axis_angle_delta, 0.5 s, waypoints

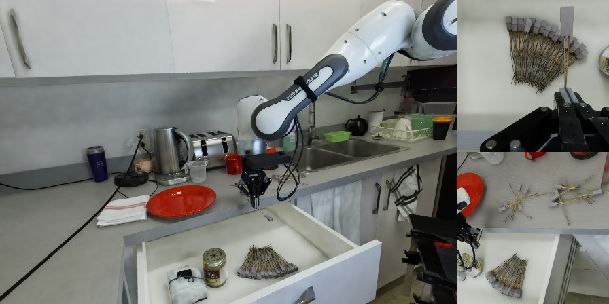R 648 110 35, -6 10 -99, 58 81 4, 1. Camera 368 707 383, 51 -83 -24, -86 -51 -7

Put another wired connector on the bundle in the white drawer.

position: -1.2 -1.0 -12.9; rotation: -0.06 0.10 -0.99 25.5; gripper: 0.0
